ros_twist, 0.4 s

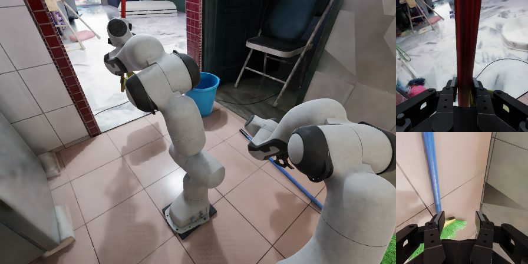R 468 53 171, 45 -64 -62, 77 -7 63, 47. L 70 969 575, 29 83 -47, 86 -44 -25, 21. Camera -304 -142 917, 48 59 -65, 78 -63 0

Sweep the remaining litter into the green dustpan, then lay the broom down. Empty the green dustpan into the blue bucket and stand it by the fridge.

right_twist: {linear: {x: 0.001, y: 0.000, z: -0.001}, angular: {x: 0.00, y: 0.00, z: 0.00}}
right_gripper: {position: 0.047}
left_twist: {linear: {x: -0.255, y: -0.053, z: -0.145}, angular: {x: -0.10, y: -0.22, z: 0.26}}
left_gripper: {position: 0.000}
